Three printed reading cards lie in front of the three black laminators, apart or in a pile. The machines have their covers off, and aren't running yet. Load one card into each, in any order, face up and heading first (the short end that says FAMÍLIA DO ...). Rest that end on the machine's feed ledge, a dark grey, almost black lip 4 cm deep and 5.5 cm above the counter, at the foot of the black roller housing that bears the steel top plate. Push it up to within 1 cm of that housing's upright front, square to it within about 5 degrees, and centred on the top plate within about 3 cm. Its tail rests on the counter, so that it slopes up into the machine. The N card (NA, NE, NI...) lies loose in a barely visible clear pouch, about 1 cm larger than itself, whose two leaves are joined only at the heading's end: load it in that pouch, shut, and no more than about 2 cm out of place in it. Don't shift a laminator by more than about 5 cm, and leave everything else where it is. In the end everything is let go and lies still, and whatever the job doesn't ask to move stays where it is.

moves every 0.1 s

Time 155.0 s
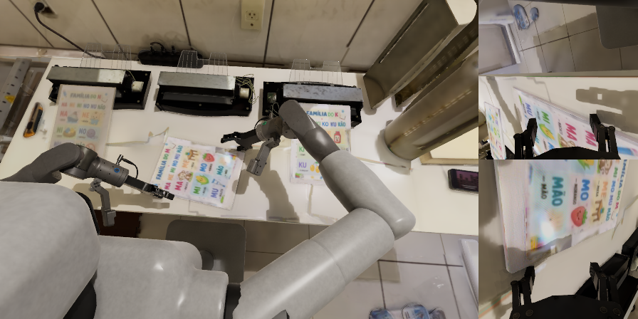C568 R488684334429571506430429506072e562609262 L438683286568570480433571520072e326626256

R504500491501498500500 L494501505
R504500492 L494501504
R503500492500498500500 L495501504
R502500492 L495500503
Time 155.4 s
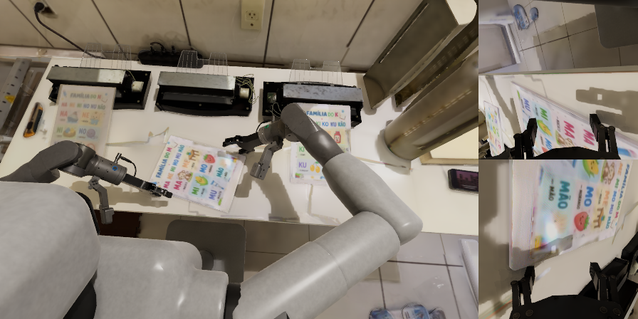C568 R489684331430571505429429504072e563608261 L437683287568570480433571520072e325625256

R501499494 L496500503
R501500495e501493500 L496501502
R500500495500499500500e501492501 L496501502500501500500
R501500495 L496501502
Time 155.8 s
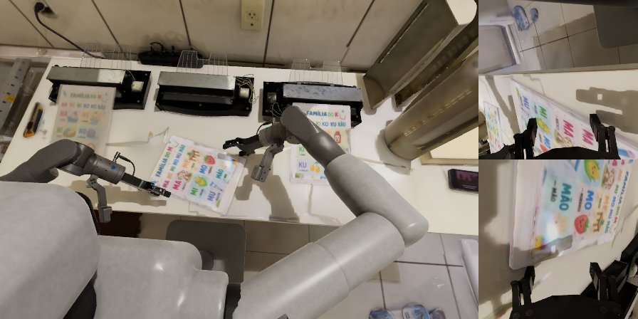C568 R490684329429571504429429504072e564606260 L435683288568570479433571521072e325624256

R501499496 L497500503
R501500495 L498500502
R501500496500499500500 L498500502
R501500496 L498500502
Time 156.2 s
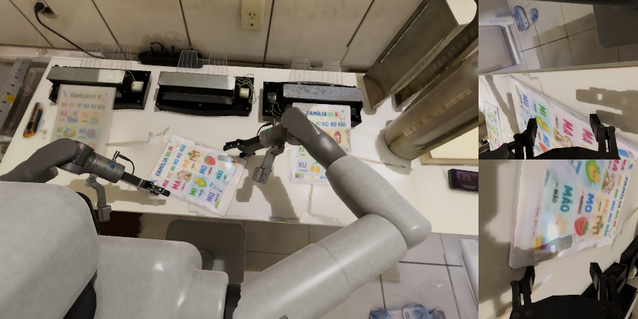C568 R490684327429571503429429503072e565605259 L435683288568570479433571521072e325624256

R501500496 L497500502
R501500496 L497500501
R500501496500499500500e500493502 L497501501e499493503
R500501496e500492503 L497501501e499493503
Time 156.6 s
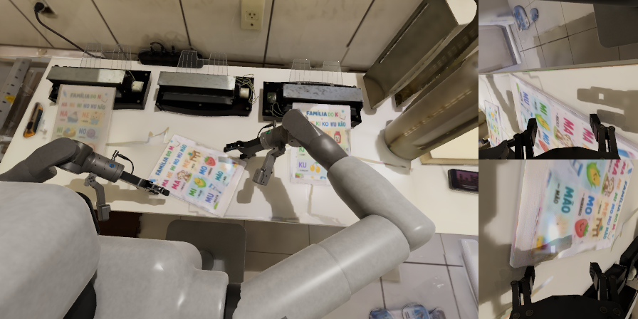C568 R490684326429571503429429503072e565604258 L434683289568570479433571521072e325623256

R501500497 L497502502
R500499497 L497501501
R500500497500499500500 L498501501
R500500497 L497501501
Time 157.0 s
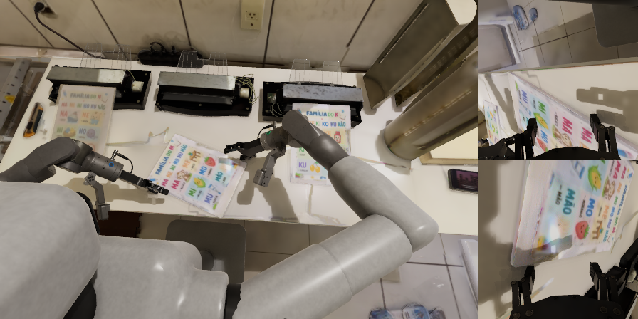C568 R491684325429571502429429502072e565603258 L434683290568570479433571521072e324622257

R501500497 L497501501500501500500
R501500498 L498501500
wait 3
L500500501
L500500502
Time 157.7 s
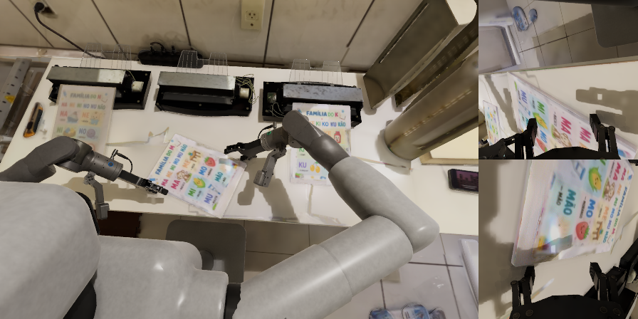C568 R491684324429571502429429502072e566603258 L433683290568570479433571521072e324622257

R499500494500499500500 L498500502
R499500488500498500500 L495500501
R499500485500498500500 L493500502
R500500485500498500500 L492501502
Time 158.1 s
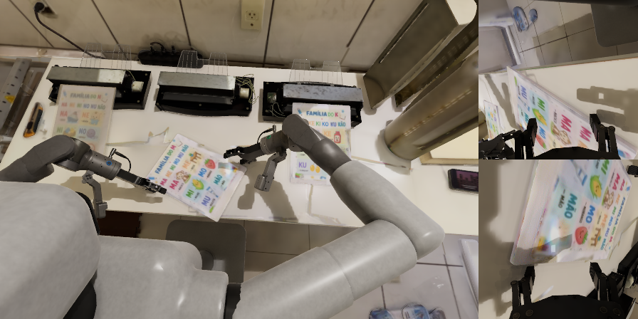C568 R490684320429571500429429500072e567603255 L432683290568570479433571522072e324622256

R500501486 L493501501
R499501486500498500500 L493501502
R498501485e502493496 L493501502
R498500485500498501500e502492496 L493502503
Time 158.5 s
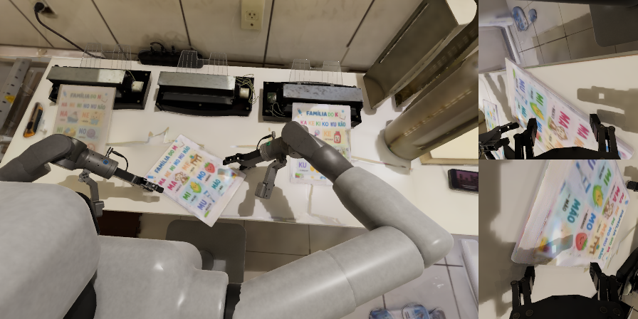C568 R490684314429571498429429498072e568601252 L429683291568570479433571522072e323620255

R499499486500497500500 L493502502e498492501
R499500489 L494501502e498491501
R498500488500498500500 L493501503
R498500487 L493501504
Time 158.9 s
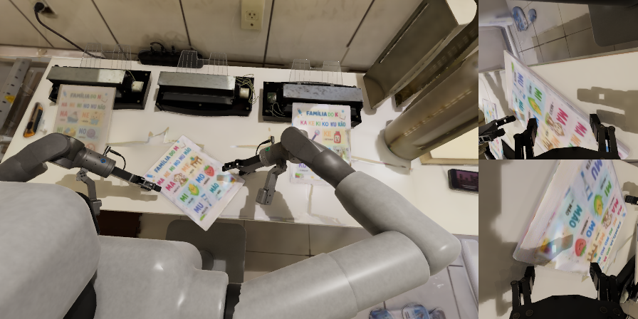C568 R489684309429571496429429496072e569600250 L427683292568570479433571522072e323618256

R496500485500498500500 L493501504
R497501485 L493501505
R498500488500498500500 L494500504
R497501488 L495500504
